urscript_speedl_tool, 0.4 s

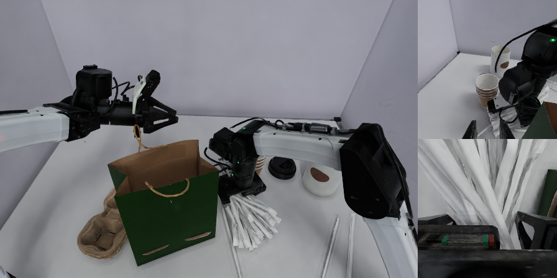R 100 624 454, 0 100 5, -93 1 -37, 79. L -79 387 525, 95 21 22, 22 0 -97, 22. Camera 676, 2 66 75, 100 -3 0

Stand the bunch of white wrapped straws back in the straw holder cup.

speedl(in_tool([0.093, -0.038, -0.067, -0.03, -0.02, -0.20]), a=5) # right
rq_move(46) # right
speedl(in_tool([0.000, 0.000, 0.000, 0.00, 0.00, 0.00]), a=5) # left
rq_move(193) # left
